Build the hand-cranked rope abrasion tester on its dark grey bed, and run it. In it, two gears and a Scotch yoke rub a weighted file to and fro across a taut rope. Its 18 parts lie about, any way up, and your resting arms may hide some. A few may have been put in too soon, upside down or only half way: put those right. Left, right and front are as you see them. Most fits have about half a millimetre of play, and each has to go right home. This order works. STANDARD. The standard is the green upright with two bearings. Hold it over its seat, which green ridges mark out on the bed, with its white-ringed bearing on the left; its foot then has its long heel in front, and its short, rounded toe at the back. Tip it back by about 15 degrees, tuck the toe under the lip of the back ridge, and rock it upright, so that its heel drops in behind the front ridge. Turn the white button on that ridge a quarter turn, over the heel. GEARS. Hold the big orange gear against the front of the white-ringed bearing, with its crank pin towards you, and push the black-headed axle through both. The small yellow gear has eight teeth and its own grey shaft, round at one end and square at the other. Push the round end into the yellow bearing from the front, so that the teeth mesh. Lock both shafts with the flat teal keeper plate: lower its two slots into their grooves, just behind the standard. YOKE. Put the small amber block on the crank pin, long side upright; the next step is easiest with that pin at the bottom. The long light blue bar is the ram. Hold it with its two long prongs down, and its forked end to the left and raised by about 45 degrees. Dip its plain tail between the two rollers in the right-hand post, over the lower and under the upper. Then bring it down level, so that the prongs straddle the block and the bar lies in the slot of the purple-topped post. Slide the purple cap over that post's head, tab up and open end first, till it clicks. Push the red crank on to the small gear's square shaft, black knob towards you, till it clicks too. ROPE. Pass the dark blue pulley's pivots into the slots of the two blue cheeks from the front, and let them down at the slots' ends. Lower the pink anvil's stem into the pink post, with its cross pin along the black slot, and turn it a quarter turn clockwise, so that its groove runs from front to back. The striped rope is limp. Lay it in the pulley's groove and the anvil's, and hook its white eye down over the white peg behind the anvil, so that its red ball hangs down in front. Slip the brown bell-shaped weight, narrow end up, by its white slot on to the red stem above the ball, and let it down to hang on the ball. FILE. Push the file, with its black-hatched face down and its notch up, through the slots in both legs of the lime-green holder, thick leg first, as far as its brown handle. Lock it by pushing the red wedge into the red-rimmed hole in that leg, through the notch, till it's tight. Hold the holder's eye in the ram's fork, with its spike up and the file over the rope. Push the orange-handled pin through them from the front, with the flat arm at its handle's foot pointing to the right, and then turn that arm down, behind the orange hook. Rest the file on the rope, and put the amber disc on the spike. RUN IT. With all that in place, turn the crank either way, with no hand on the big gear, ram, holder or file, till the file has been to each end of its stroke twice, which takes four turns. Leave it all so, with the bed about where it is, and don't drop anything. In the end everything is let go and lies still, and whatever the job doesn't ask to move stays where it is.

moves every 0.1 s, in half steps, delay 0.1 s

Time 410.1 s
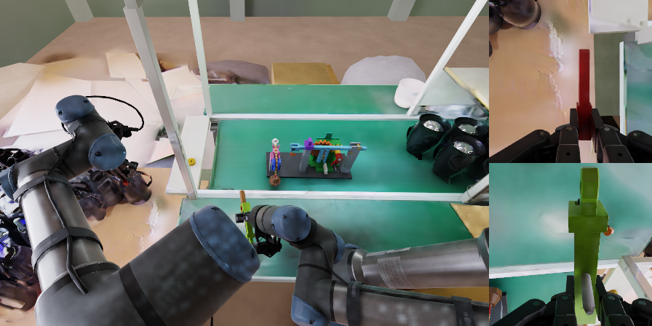C550 R499689350468581549405475479019 L399667371499600509600502491014

L553584499500542498490
L573606495498554498490
L585620486498562498490
L597630478500568498490
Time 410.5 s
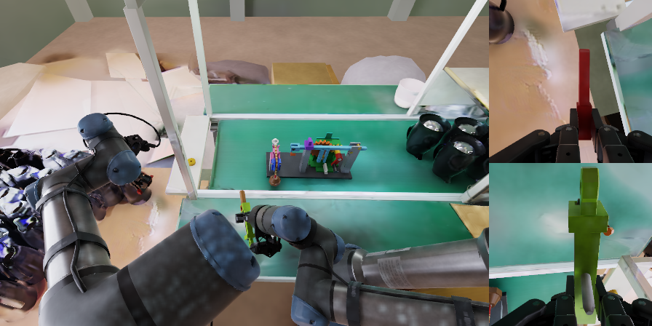C550 R499689350468581549405475479019 L412688370503600508590501456014

L605634464500572498490
L611632454502574498490
L611624442500574498490
L603612438501568496490
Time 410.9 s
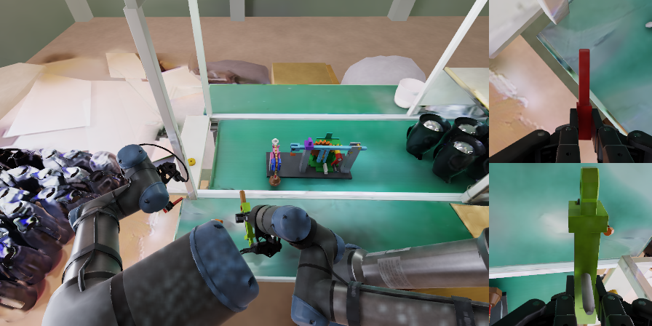C550 R499689350468581549405475479019 L432711361508600506561500421014

L593596436501562496490
L578578441501550496490
L561558450502540498490
L538534468502524500490
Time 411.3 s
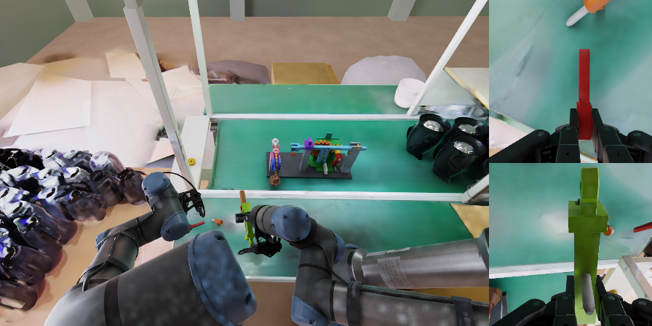C550 R499689350468581549405475479019 L444724352511599503537499407014

L517514484500512500490
L504502497
hold
hold
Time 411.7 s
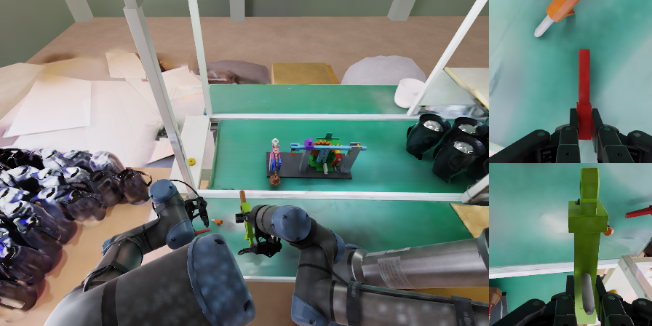C550 R499689350468581549405475479019 L446726350511599503532499405014

hold
L500500502
L500502502
L500506500
L500506500
L500508498
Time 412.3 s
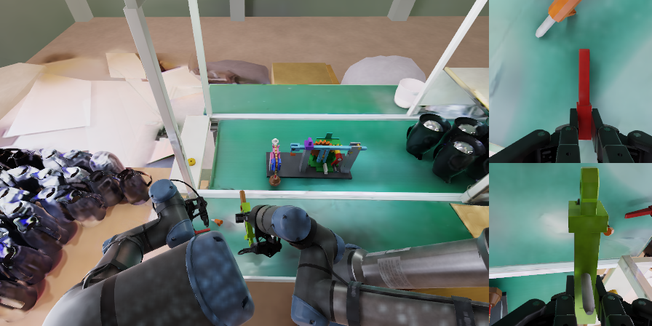C550 R499689350468581549405475479019 L446726350511599503532499405014

L500506498
L500506498
L500506498
L500506498
